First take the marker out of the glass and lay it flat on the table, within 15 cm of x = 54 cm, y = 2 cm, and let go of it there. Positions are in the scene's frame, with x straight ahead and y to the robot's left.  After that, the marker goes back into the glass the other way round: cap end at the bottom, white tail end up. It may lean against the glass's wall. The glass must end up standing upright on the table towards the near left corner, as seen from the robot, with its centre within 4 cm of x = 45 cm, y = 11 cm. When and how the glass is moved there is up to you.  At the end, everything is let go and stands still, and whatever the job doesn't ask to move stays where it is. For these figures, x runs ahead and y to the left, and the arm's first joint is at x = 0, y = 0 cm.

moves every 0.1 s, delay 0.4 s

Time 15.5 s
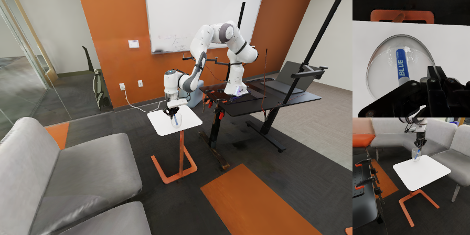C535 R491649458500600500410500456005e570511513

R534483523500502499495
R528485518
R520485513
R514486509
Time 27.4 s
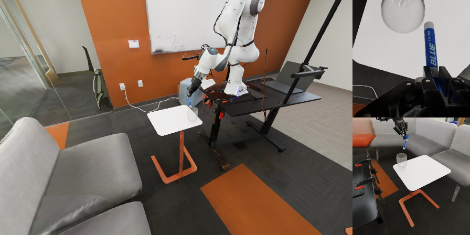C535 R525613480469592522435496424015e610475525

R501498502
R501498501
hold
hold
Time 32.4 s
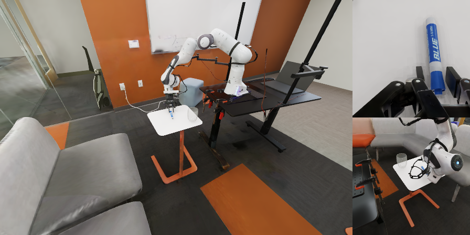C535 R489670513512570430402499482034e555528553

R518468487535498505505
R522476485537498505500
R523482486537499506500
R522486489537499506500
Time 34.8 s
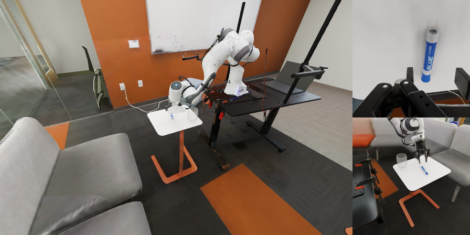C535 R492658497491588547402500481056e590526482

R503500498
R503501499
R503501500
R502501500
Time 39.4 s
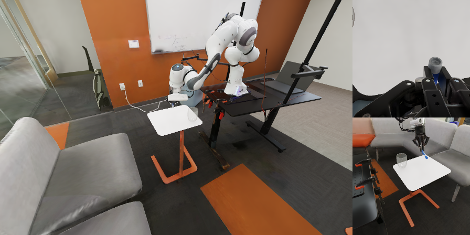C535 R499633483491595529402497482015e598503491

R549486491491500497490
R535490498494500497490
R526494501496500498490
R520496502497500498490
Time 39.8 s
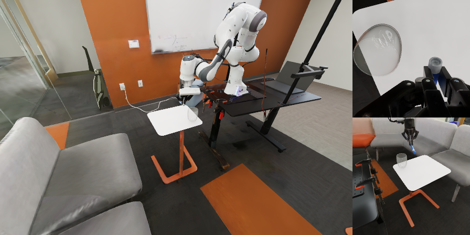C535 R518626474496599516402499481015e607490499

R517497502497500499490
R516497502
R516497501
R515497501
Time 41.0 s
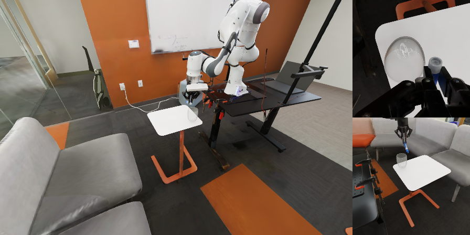C535 R527623473498600509402500482015e611483506

R497501501
R497501501
R497501501
R497501501
R497501501
R497501500
R497501500
R497500500
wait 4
R503498501497500499490
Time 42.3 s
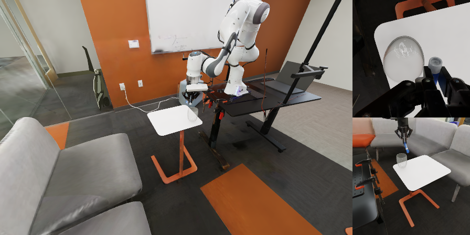C535 R527623473498599510402500481015e610483506

R504497501493500498490
R509494501484500496490
R514491502475500494490
R520486503468499493490
R523480504464499493490
R524475503463498494490
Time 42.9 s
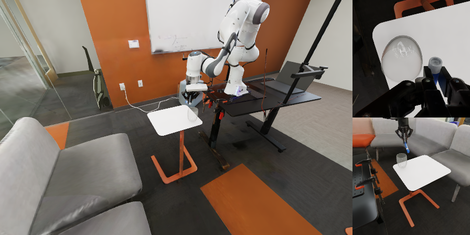C535 R526623473498600507402499482015e609482507

R524473502463498495490
R525478502463498495490
R525483501463498495490
R520500505465498495490
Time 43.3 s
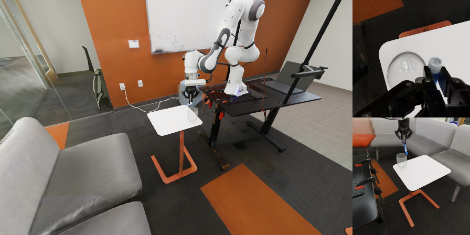C535 R529622474506597477401502483015e606479516

R514515508467499496490
R507530509473500498490
R501542509479500498490
R499546504485500499490
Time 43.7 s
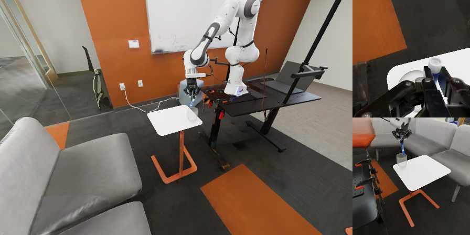C535 R534619476512583446402502482015e603478524

R496546498489500500490
R494542493493500501490
R494539492495500501490
R494530491496500502490
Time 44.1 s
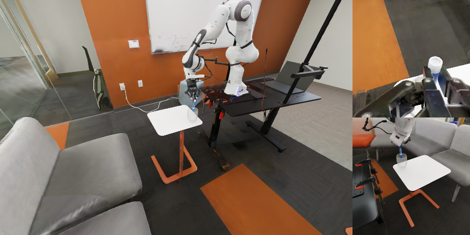C535 R537628482515568428402502482015e593483523

R494523493496501502490
R494515494496501502490
R494510495496502502490
R494504495496502502490
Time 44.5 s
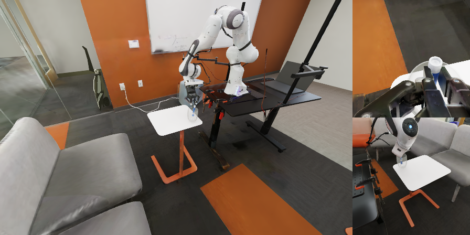C535 R537641482516566427402503480015e584492518

R495501495496502502490
R496499495495502502490
R496498495495502502490
R496498495496502502514
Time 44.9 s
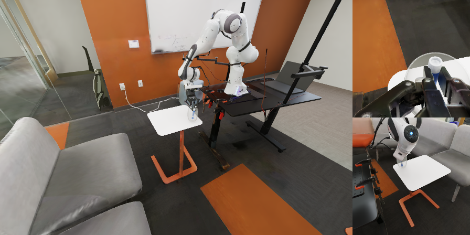C535 R537645481517566427402503480015e581496516

R497498497497502501514
R498499498498501501514
R499499499499500501506
R500495502
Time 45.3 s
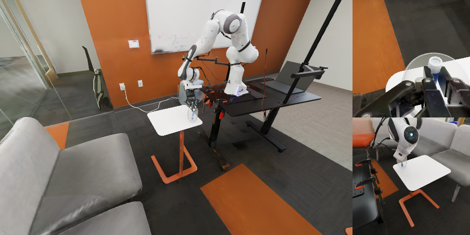C535 R536645480515565426402501481015e580496516

R500490505
R499479510
R498468515
R499456522502499500513
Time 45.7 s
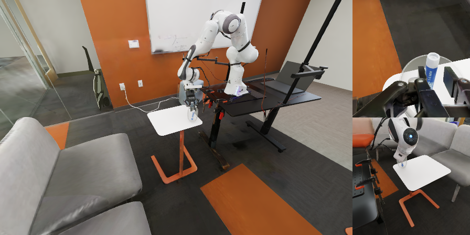C535 R536645480514564424402500482029e579496517

R501447526504500499513
R505447526507501499529
R507450523510501499519
R509456521512501500537
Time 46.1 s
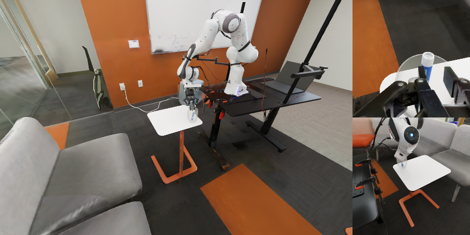C535 R533641483513564424402498481031e581493519

R510461519513501500529
R510468516512501500529
R510474514511501500519
R510482510509501500510
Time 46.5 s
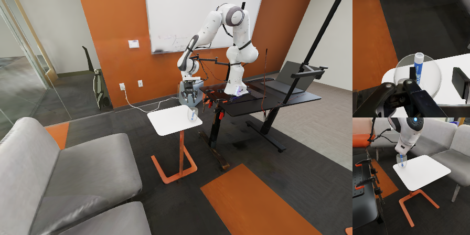C535 R531628489513568428402498481059e589485526

R510489508507501499500
R510494506505501499500
R509497506504501499500
R508498506504501499500
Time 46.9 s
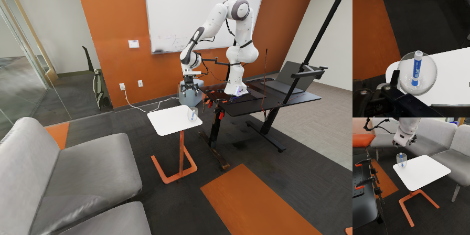C535 R531621493512573433402498481088e596479530

R507497505504501499500
R506496503504500500500
R504495501
R502496500
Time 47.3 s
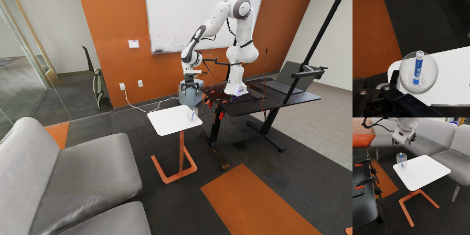C535 R532620493512574434402499481088e598478531

R501498501
hold
R499502501
R499502500
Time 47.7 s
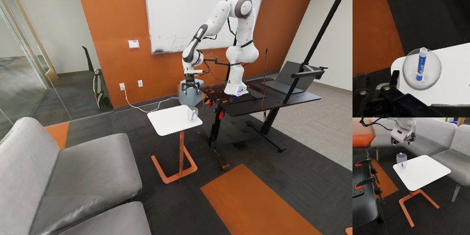C535 R533619494512576437402500481088e600477532

R499502500
R499502500
R499502500
R499502500
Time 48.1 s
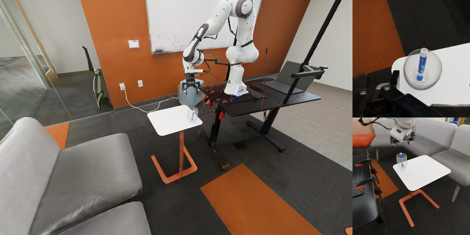C535 R533619494512576437402500482088e601476532

R499502500
R499502500
R499502500
R499502500
R499502500
R499502499
R498501499
R498500499
R498500499
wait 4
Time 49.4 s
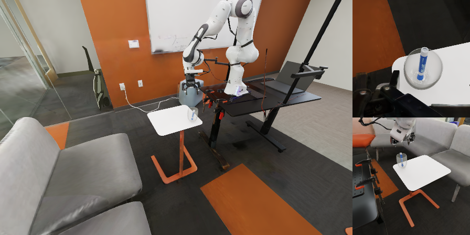C535 R533619494512577437402500481088e601476532

hold
hold
hold
hold
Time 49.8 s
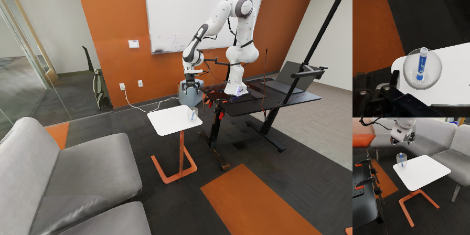C535 R533619494512577437402500481088e600476532

hold
hold
hold
hold
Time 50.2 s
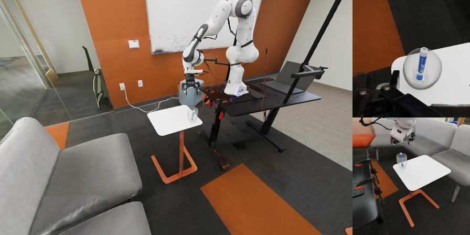C535 R533619494512577437402500481088e600476532

hold
hold
hold
hold
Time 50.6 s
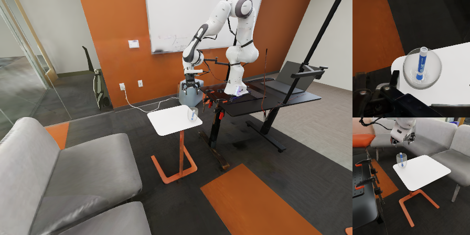C535 R533619494512577437402500481088e600476532

done
